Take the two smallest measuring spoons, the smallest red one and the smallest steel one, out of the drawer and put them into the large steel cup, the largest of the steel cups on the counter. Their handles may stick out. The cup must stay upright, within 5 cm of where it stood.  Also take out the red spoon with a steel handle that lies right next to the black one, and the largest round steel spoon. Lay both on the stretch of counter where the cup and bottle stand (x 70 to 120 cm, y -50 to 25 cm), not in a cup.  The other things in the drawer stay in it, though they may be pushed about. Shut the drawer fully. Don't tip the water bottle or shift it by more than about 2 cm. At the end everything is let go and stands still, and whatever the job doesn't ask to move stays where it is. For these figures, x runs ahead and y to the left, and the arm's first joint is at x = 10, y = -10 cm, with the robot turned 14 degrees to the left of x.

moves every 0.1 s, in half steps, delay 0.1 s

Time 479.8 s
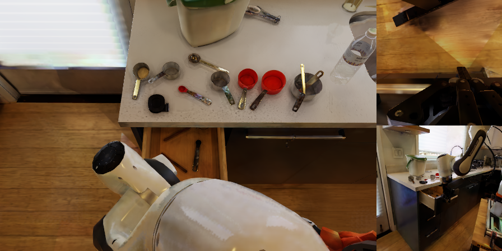C564 R484698280522597490403523511000e528550226

R499506680517500501500
R500506672516500499500
R500506663516500499500
R500506641515498498500
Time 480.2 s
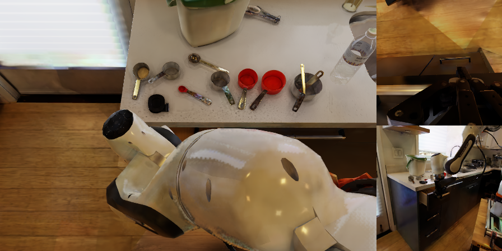C564 R484699303520598497403520514000e530555237

R501506624512498497500
R501506600511498495500
R502506583508498495500
R503504566507496493500
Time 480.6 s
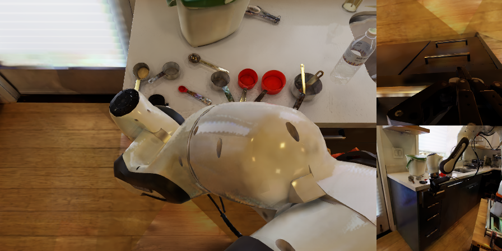C564 R483699317518598501403517515000e531560244

R505502558506496491500
R508500551506496491500
R510498550506496491500
R511498552506496491500
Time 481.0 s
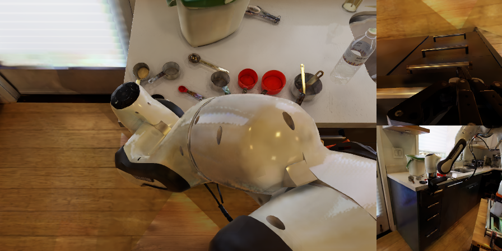C564 R483700321517598503403517515000e531562248

R512498554505496492500
R511498552505496492500
R512498549504496491500
R511498540504494491500
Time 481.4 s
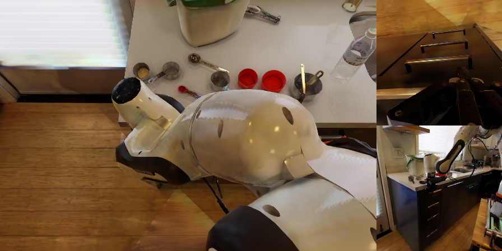C564 R483700325517598503403516517000e531563249

R511498533504494491500
R512498528504494491500
R515496524504494491500
R515496524504494491500
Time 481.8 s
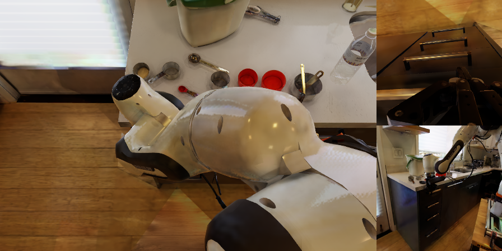C564 R482700327517598503403516517000e531564250

R515496524504494491500
R514496522504494491500
R512496516503496493500
R509496515
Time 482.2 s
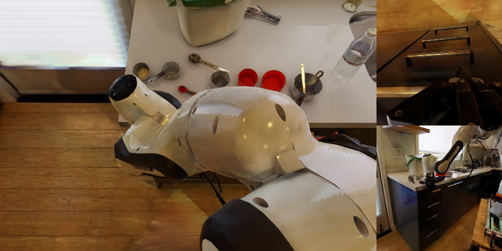C564 R483700328521598504403520514000e530564250

R509496515
R509496515
R509496515
R509494504
R506494491
R505484459
R501476426
R502446400503502501540
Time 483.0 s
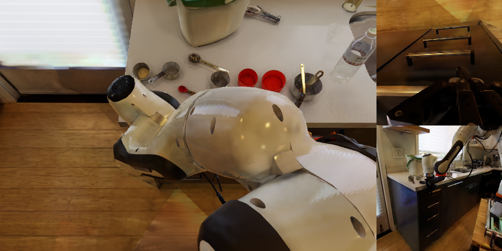C564 R483700327521598505403521514000e529563248

R503416383503502501540
R508402387501504502538
R516400396503502501528
R524424414499502498519
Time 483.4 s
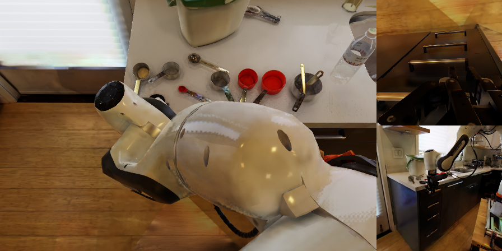C564 R479689317520598506403519514029e528556239

R530448427499502498511
R528474443
R527492453
R523500457
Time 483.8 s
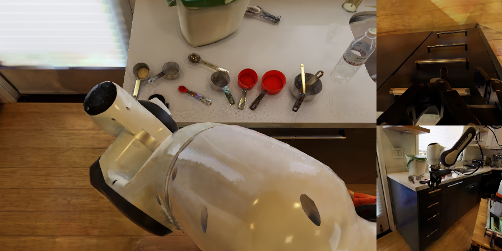C564 R481682312521597508403520515040e528551230

R519502462493502500500
R516502464
R513500464
R512498469
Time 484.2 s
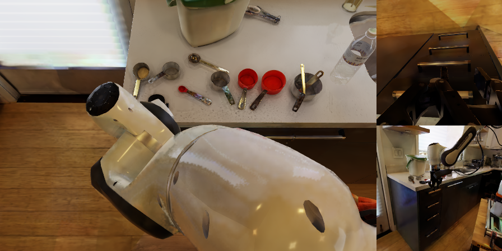C564 R482683310521598506403520515040e529551228

R510496478
R509496488
R504498495
hold
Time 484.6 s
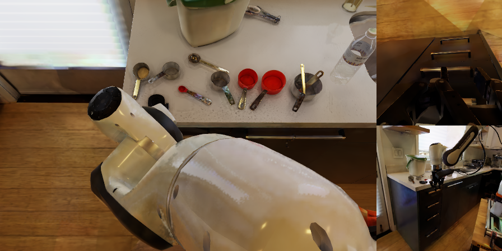C564 R483682307521598505403520515040e529550226

hold
R498502504
R498502504
R498502504
R495502503
R495502503
R495502503
R495502503
R495502503
R495502503
R495502503
R495502503
R497502502
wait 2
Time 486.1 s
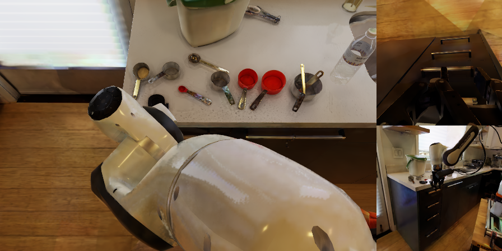C564 R483682308521598505403520515040e529550226

hold
hold
hold
hold
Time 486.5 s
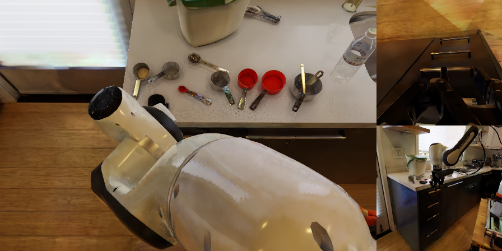C564 R483682308521598505403520515040e529550226

hold
hold
hold
hold
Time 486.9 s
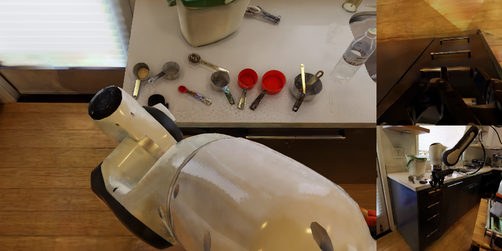C564 R483682308521598505403520515040e529550226

hold
hold
hold
hold
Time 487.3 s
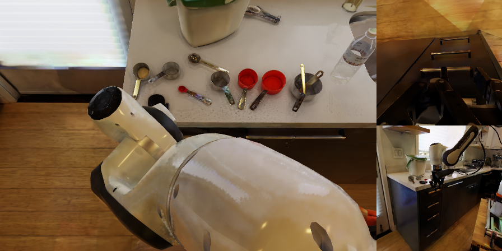C564 R483682307521598505403520515040e529550226

hold
hold
hold
hold
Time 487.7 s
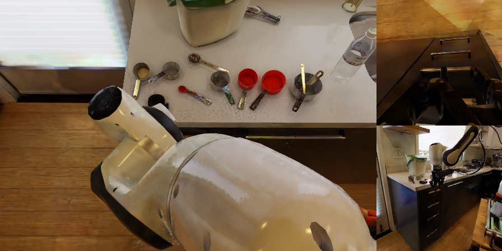C564 R483682307521598505403520515040e529550226

done
